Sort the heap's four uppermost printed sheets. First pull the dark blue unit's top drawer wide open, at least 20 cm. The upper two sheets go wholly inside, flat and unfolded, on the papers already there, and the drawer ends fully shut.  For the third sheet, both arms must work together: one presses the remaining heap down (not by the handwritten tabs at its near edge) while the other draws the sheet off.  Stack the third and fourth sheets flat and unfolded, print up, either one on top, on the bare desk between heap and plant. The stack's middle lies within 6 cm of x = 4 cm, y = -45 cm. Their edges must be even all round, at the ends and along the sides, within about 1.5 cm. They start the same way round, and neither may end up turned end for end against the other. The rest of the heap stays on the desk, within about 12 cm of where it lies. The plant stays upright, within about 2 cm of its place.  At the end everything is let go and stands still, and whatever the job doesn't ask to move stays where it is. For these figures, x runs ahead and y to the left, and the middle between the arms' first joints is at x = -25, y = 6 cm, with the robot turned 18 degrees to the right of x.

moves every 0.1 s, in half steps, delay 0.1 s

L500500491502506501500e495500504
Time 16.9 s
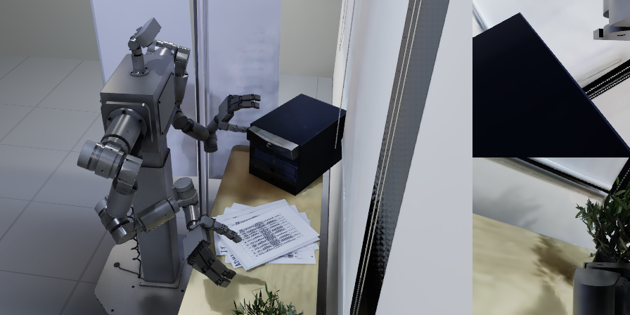C534 R494788535592538490521473594124e404785564 L518785749592538492537407497129e433785747

R502498497 L499500469507520508500e483502522
R502498497 L491498438515538515500e465500538
L476498411519552520500e455498553
L455500392519560524500e450494564
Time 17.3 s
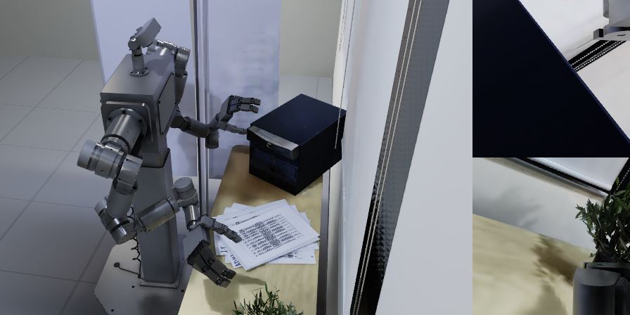C534 R494788535592538490521473594124e404785564 L515783736584546472542412479129e428785753

L434502385515562527500e450488566
L420500393512556527500e452486560
L425500417510544524500e461486549
L449502451506526515500e477490533
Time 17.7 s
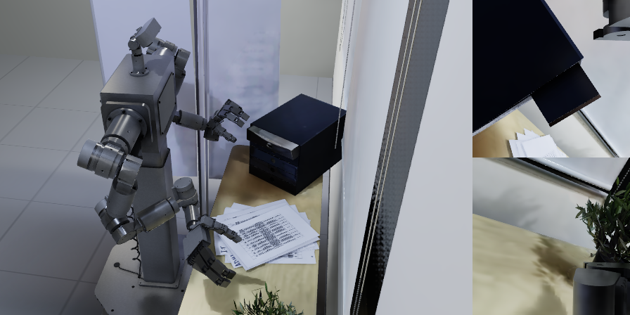C534 R494788535592538490521473594124e404785564 L500782713557563447542422453129e419783763

L479502484503508506500e489496515
hold
L503504504
L503504504
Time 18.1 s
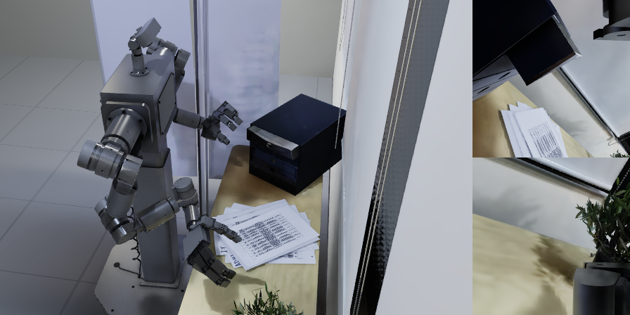C534 R494788535592538490521473594124e404785564 L497782710553565446542424451129e417782766

L501504503
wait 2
L501508494501500503500e499500497
L498530471504500514500e492502486
L491556442509500525500e479500472
L481580416514502536500e468500459
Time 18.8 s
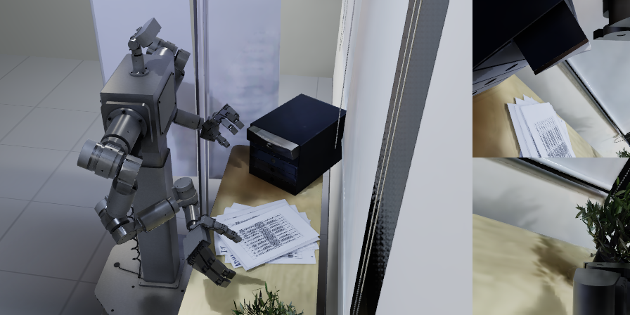C534 R494788535592538490521473594124e404785564 L497789705547572449550430448129e414782762

L469598396518502542500e461496446
L461606382523498545500e455492438
L448604375526498547500e449486432
L443596376528498543500e450482429
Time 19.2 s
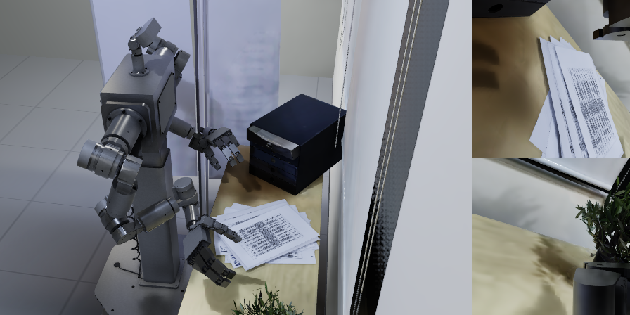C534 R494788535592538490521473594124e404785564 L489810681520590462568460439129e406780751

L442584383529496539500e454476426
L447568395527494533500e458472428
L457550409528492527500e463468431
L469532425528490520500e466468438
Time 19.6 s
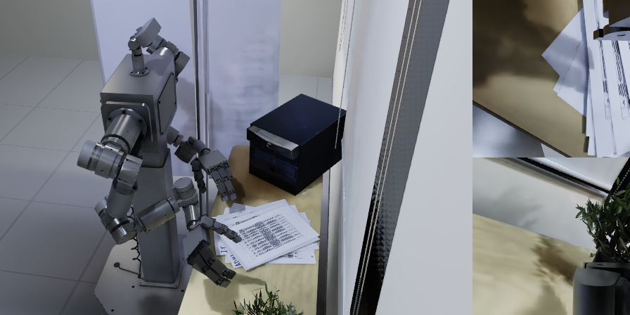C534 R494788535592538490521473594124e404785564 L478825658496598482577492437129e397775737

L481518444523488515500e473468446
L488508459517488510500e480472454
L497504473513492505500e486478467
L499500486507496504500e495488481
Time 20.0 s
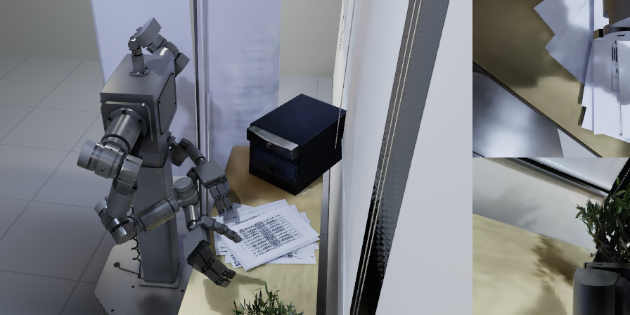C534 R494788535592538490521473594124e404785564 L475828649489599495582506443129e393770727

L500500496e497496494
hold
hold
hold
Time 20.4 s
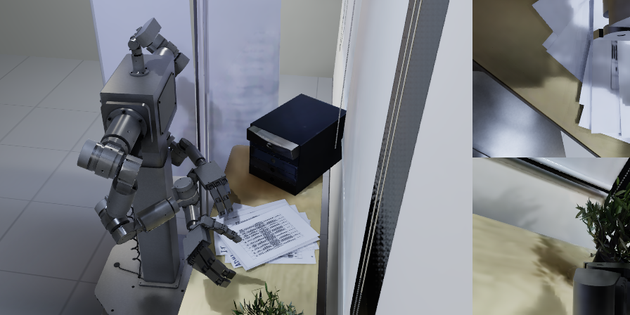C534 R494788535592538490521473594124e404785565 L475828648489599496582507444129e392769726

hold
R503506499507500504500e502500505
R512520502525500509500e505496519
R528536511547498515500e512494536
R541538530565492516500e518488549
R551522549571484508500e522486556
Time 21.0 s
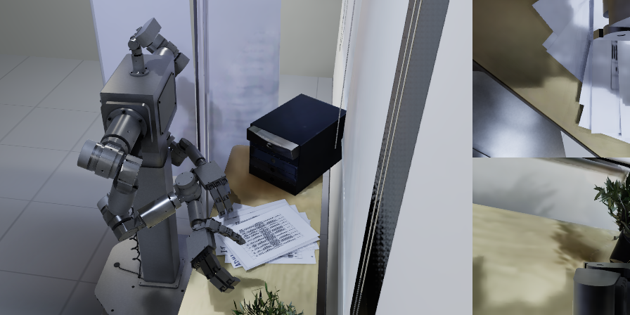C534 R500794537588548505523449583124e406783570 L475828648489599496582507444129e392769726

R557498562569478500500e522482556
R554474563560476490500e521482553
R543460549547480485500e516484541
R527468529527488488500e510490524
